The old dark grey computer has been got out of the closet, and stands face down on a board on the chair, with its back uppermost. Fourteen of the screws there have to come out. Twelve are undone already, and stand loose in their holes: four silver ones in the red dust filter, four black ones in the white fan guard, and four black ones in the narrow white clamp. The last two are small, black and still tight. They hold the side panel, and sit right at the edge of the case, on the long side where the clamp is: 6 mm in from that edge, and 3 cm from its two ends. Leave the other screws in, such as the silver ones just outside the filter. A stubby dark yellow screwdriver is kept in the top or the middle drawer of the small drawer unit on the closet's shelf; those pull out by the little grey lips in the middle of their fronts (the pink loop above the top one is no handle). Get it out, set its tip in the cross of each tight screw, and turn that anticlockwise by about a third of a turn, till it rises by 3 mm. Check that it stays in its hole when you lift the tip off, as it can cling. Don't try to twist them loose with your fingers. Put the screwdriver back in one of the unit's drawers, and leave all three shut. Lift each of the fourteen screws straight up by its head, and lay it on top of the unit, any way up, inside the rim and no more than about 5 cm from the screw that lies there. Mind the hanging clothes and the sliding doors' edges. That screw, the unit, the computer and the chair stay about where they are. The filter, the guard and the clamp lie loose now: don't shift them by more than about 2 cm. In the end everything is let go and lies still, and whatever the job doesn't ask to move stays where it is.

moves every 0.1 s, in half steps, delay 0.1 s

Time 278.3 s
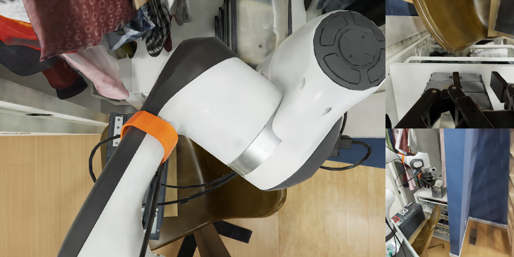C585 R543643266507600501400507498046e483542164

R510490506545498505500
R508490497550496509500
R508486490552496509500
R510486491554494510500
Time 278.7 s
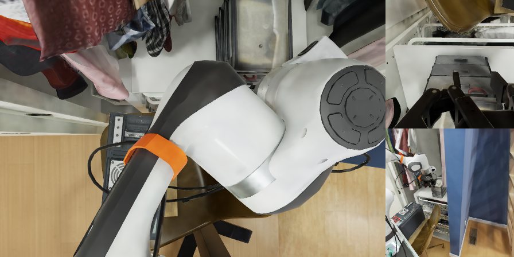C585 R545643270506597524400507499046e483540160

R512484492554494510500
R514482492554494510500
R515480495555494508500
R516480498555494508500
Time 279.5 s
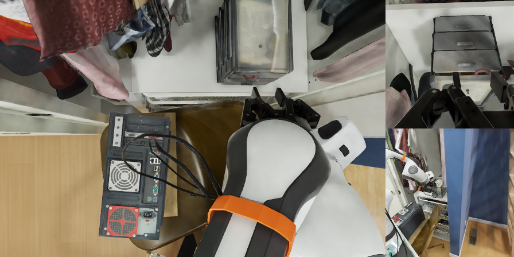C585 R549641270498573568400498500046e488532153

R504476506515494495500
R503474510513494494500
R503474510513494494500
R505474510511494494500
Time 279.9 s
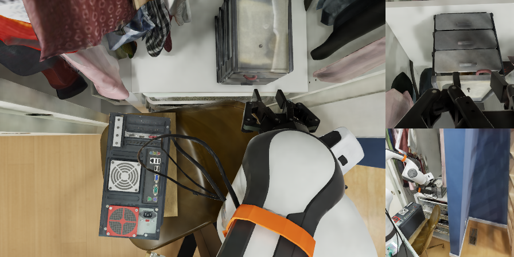C585 R549641270498571570400498500046e487532153

R506480507508494495500
R504486501506496496500
R502494501
hold
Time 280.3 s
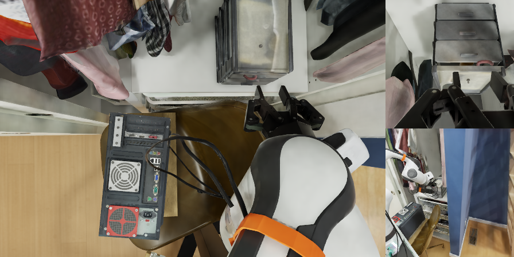C585 R549638271498568573400500497046e486533152

hold
hold
hold
hold
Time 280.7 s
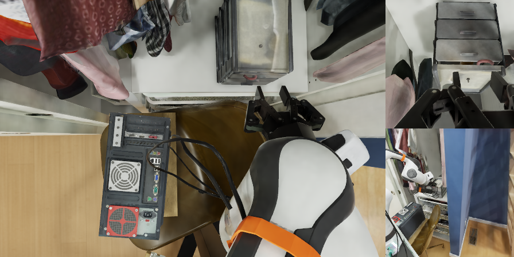C585 R549638271498568573400501497046e485534152

hold
R498532506
R496556509
R498572512497502501500
R505560515
R507546526
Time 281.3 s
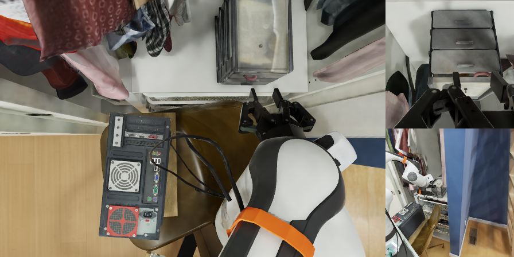C585 R548646271497568573400498497046e484536155

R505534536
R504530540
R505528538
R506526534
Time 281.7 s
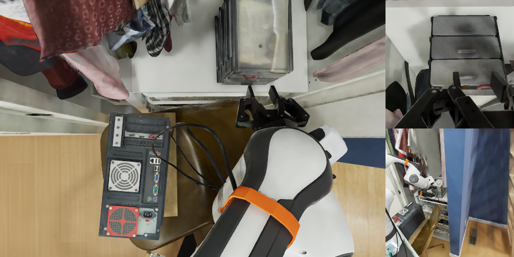C585 R548649274497568573400499497046e482540160

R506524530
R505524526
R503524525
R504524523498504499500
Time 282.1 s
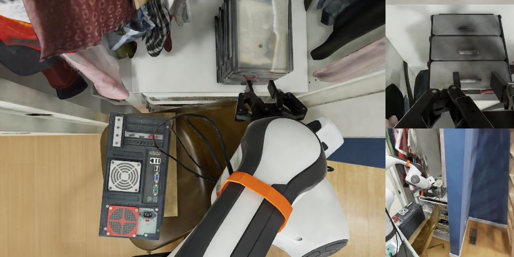C585 R548651277498568573400499497046e481543163

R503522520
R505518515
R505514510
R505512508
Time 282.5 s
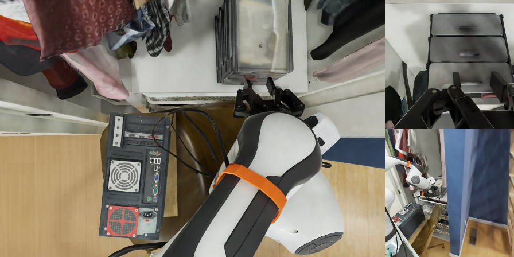C585 R548653278498568573400500497046e481545164

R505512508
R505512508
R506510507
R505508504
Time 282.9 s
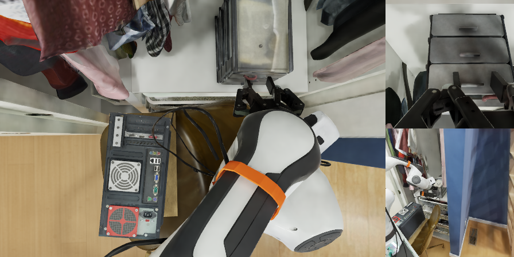C585 R548654279498568573400499498046e481545165

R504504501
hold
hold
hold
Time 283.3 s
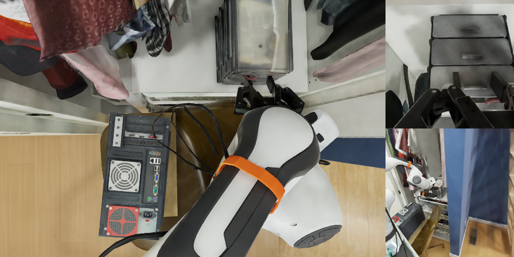C585 R549654280499568573400499499046e481546166

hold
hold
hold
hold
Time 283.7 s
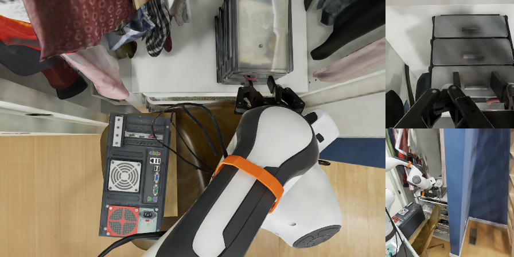C585 R549654280499569573400500499046e481546166

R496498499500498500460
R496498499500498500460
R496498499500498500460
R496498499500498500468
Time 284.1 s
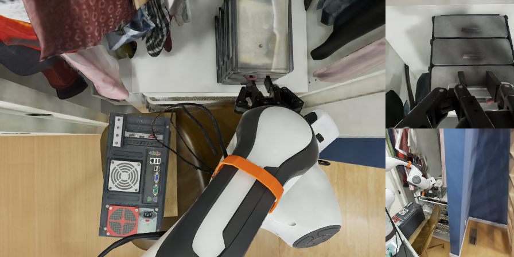C585 R549654280499569573400500499030e481546166

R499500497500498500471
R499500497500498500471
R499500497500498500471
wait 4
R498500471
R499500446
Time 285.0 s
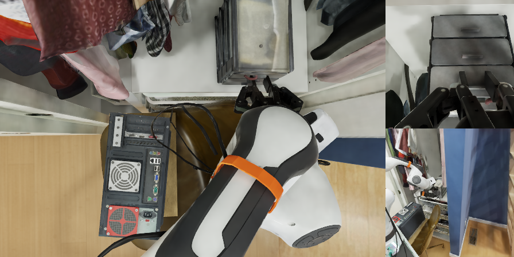C585 R549654279499569573400500499030e480546165

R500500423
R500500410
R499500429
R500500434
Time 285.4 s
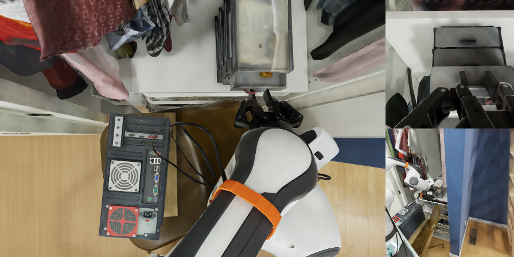C585 R549654269500569572400501499030e479545159

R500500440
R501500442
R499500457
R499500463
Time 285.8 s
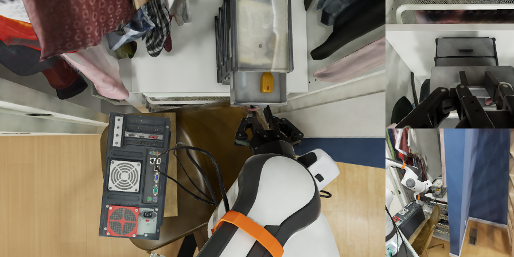C585 R549654262500569572400501499030e478543154

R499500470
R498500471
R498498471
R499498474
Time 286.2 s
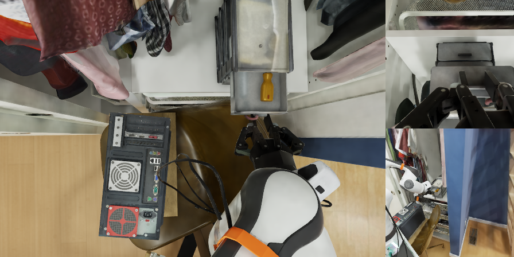C585 R549654258500569572400501499030e477542151

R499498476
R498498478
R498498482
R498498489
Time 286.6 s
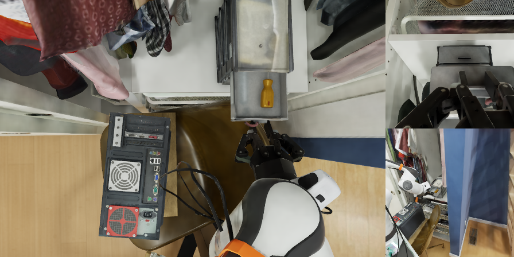C585 R549654255500570572400501499030e477542149

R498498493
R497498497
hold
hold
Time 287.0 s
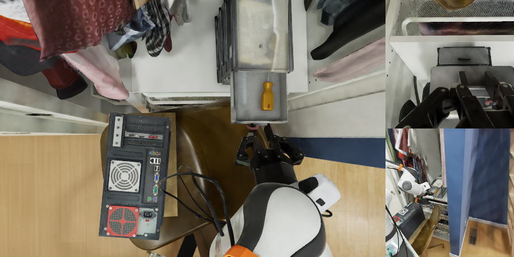C585 R549654254500569572400501499030e478541148

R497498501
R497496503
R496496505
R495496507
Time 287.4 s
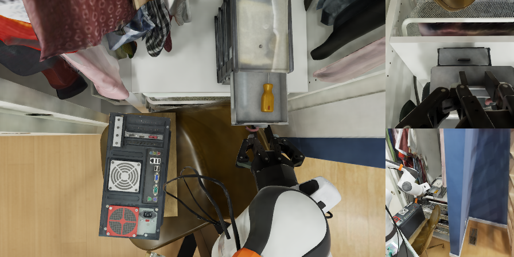C585 R549654253499569572400500498030e478540148

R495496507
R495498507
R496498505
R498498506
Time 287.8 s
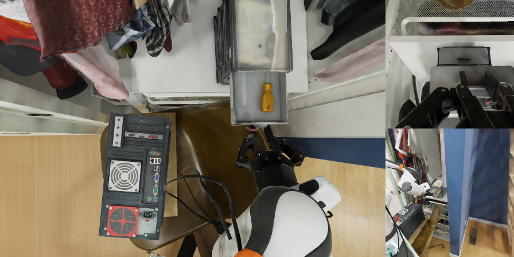C585 R549654253499569573400500498030e479540148

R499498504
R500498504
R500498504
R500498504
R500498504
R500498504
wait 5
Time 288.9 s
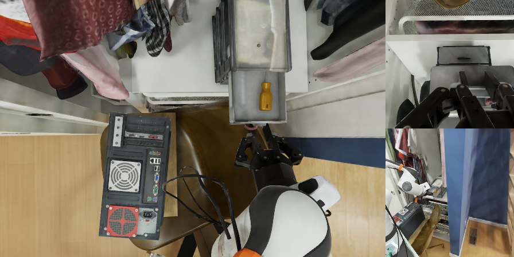C585 R548654254498568573400499498030e479540148

R504500500
R504500500
R504500500501502498517
R504500500501502498517
R504500500501502498517
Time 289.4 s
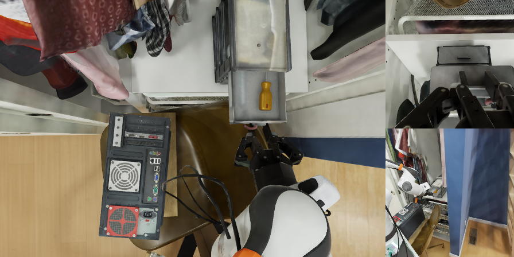C585 R548654254498568573400499498037e479540148

R506502496499500497509
R507504492
R507504492
R507506492
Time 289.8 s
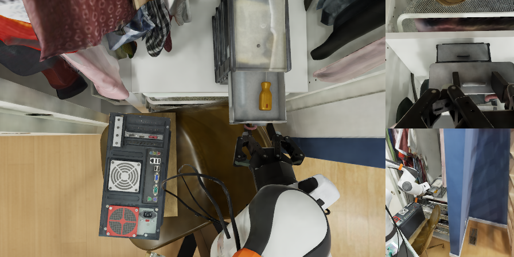C585 R548653255498568574400499498046e478540148

R505506491
R504506491
R503506493
R500506494
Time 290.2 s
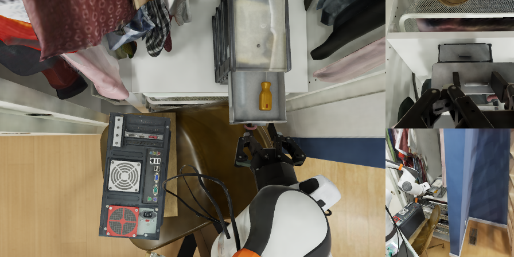C585 R549653254499568573400500499046e478540148

R499504497
R499472474
R500442451
R503424465492500499494
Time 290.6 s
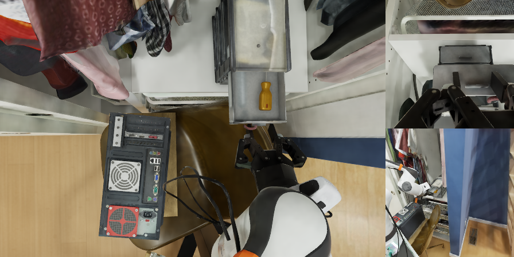C585 R550651252500568573400501499046e479539145

R497422486483500500494
R496448516470502499500e579422485
R501470537461502500500e597414531
R504484555457504501500
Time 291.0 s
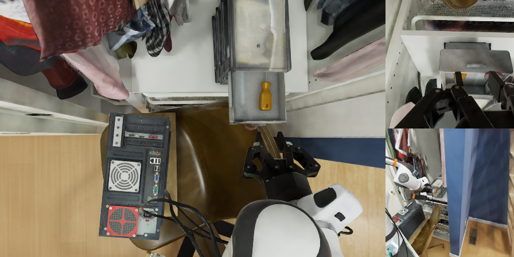C585 R551643249503578563400506498040e483534138

R508488567456504502500
R513492573456506502500
R513496573457506501500
R506510562470504501500
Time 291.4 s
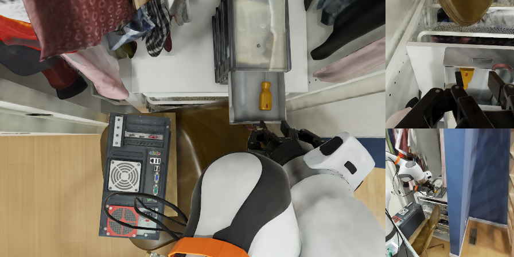C585 R553642256507591541400508498040e490529146

R498520549480504503500
R496526533488502504500
R493526523492502505500
R492522521494502504500
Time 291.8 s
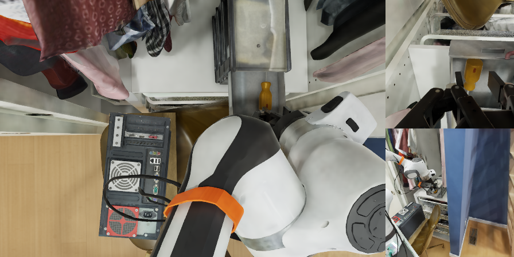C585 R554645261508594534400509498040e492529155

R493518519494502504500
R493516519494500504500
R495516519494500504500
R495514518
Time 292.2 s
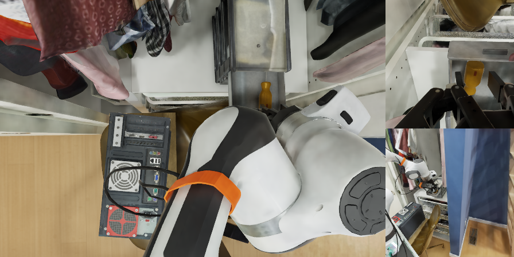C585 R554648263507594532400508498040e492530158

R497510514
R496506509
R495502507
R493502506
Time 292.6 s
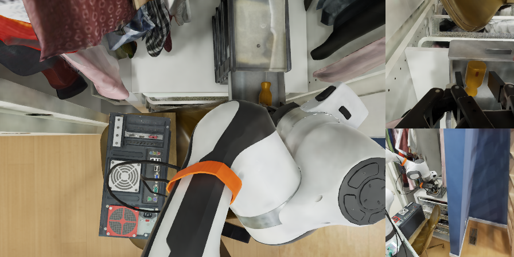C585 R554649264507594532400508498040e493531160

R493502506
R493502506
R495500507
R499500504
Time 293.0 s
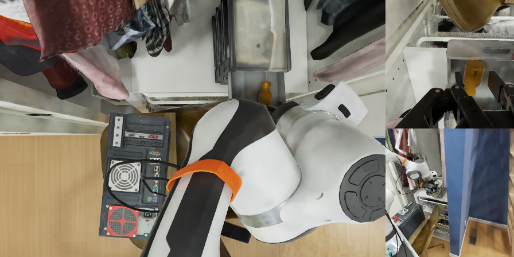C585 R553649264506595531400507498040e493531160

hold
hold
hold
hold
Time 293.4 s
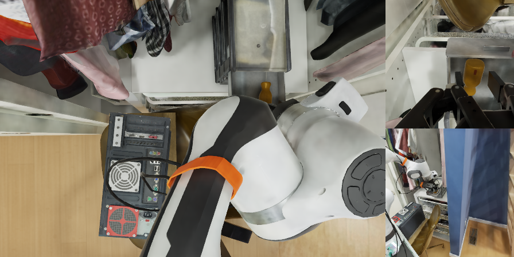C585 R553649265506595531400507498040e493531161

R499512504501504498500
R497522507
R498526510501506498500
R502524511503508499500
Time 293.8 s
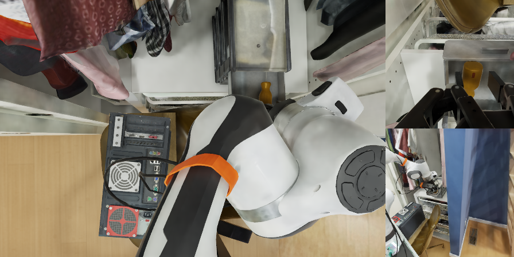C585 R552652265506596529400506499040e492532162

R503520514504508500500
R503516514507508498500
R501516513507506498500
R501514513507506498500
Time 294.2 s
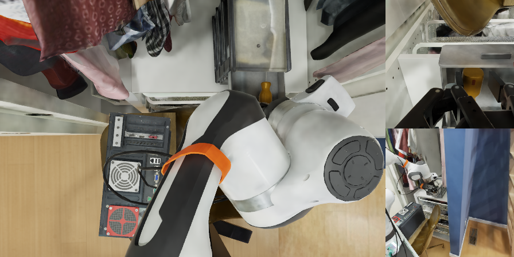C585 R552655265506596528400506501040e491534165

R504510512505506498500
R506504511506506496500
R507500509508504497500
R506498507507504498500
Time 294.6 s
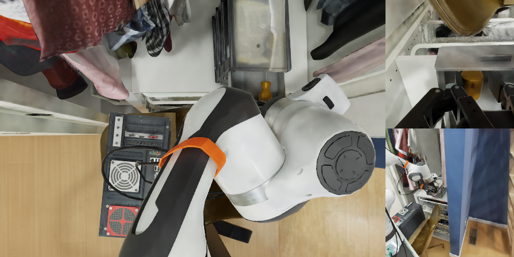C585 R552657266507596528400506503040e491536166

R507498505507502498500
R507498505505502498500
R506498502
hold
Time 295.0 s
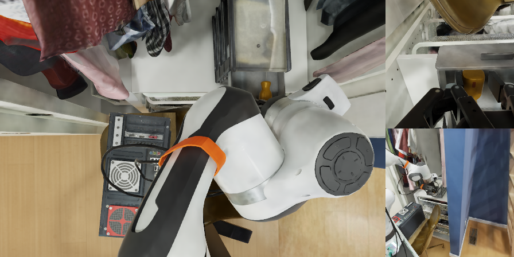C585 R552657267507595529400506505040e490536166

hold
hold
hold
R500502496
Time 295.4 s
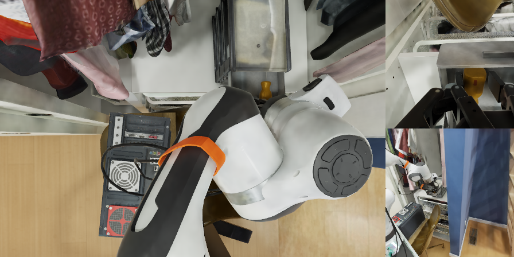C585 R553657268508595530400507504040e490536166

R500502496
R500502496
hold
hold
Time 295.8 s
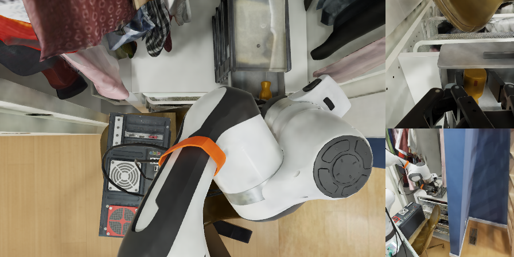C585 R553657267508595530400507504040e490536166

hold
hold
R498500499500500500460
R498500499500500500460
R499500497500500500464
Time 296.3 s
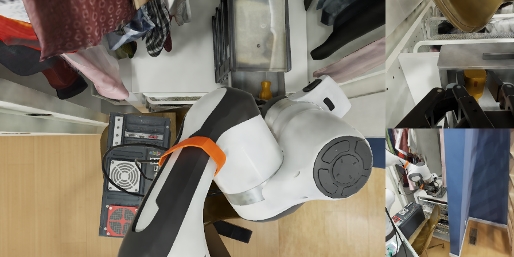C585 R553657267508595530400507504028e490536166

R501500498500500500473
R501500498500500500473
R501500498500500500473
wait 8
R496486499493500502490
R492472499485502501490
R490464498472502500490
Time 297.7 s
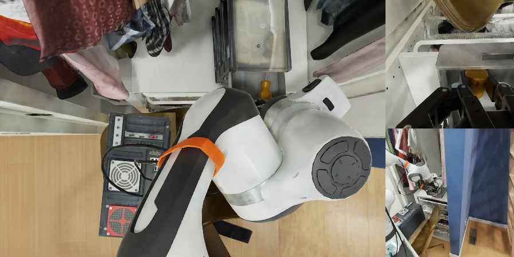C585 R553656267509595529400508503027e490536166

R486458503463504501490
R489456506460506499490
R495456509456508496490
R503458503455510494490
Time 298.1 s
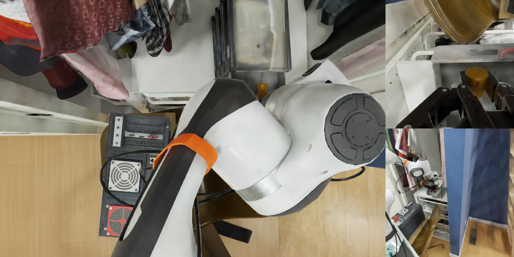C585 R549652265506599512400506501027e490536166

R509460499454510491490
R512454485454510491490
R513446473457510490490
R513426454462510492490
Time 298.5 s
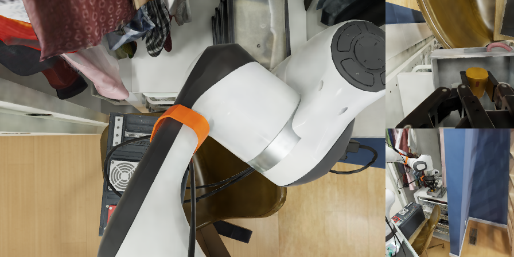C585 R549648262506599492400506501027e489539169

R513408439467510492490
R507388426477508493490
R498374416484506496490
R485398421490490498490
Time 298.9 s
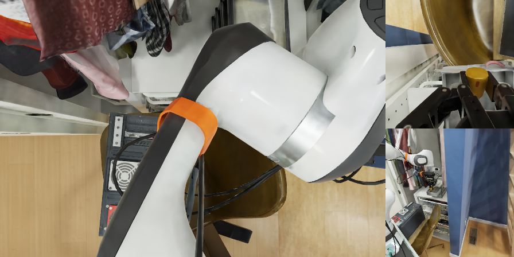C585 R551635254507598481400507501027e489537166

R476432424493474502490
R472468427495462502490
R472486429494456504490
R474492434497452503490
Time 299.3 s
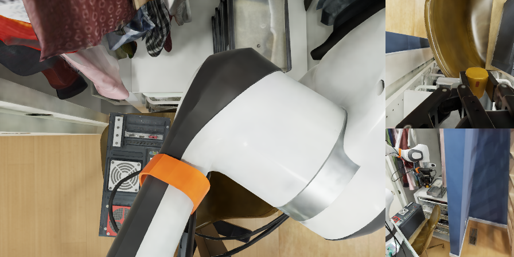C585 R547629244507598481401504484027e487533155

R477492442499452502490
R479494449502450501490
R482496452504450501490
R482504457504450501490e515476427
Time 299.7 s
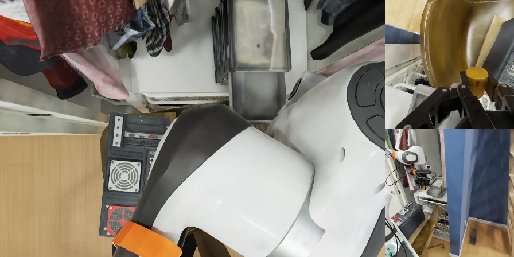C585 R542631235508598483409500458027e486532144

R483512459503450503490e518478430
R482530463502456501490
R481548465503462499490
R482560469503468499490
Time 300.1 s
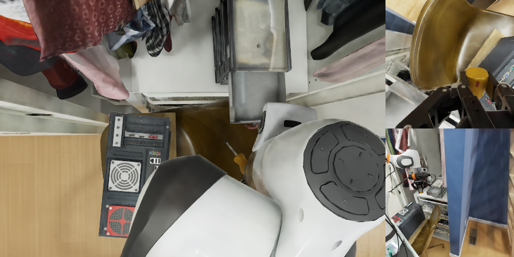C585 R539637228510598485423498436027e487530135

R484542485503478499490
R483548494504480500490
R482554502504480500490
R478568500506478500490
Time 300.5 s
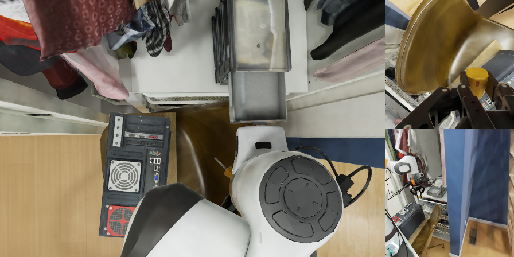C585 R538647222513598486433498426027e488529133

R481550504504484500490
R481554504504484500490
R483558506506482502490
R481572504506478502490
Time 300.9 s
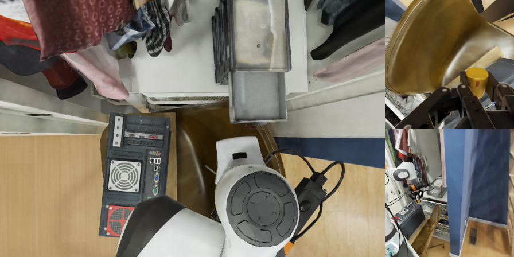C585 R535658219515598488442499419027e489528135

R484554507503484503490
R484558507503484503490
R482562508505482504490
R479576505505480504490
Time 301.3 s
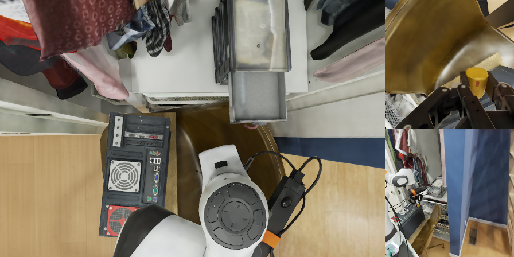C585 R533668217518598490453500412027e490527140

R483558506504486506490
R483560504502486505490
R481564504504484506490e500516566
R478578500502480505490
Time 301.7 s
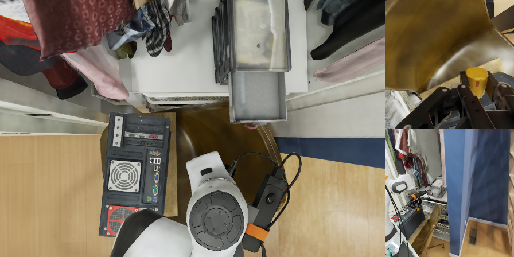C585 R531679214518598492463500407027e491528148

R486560503502486505490
R485564505501484503490
R486570509503482503490
R484580507502482501490
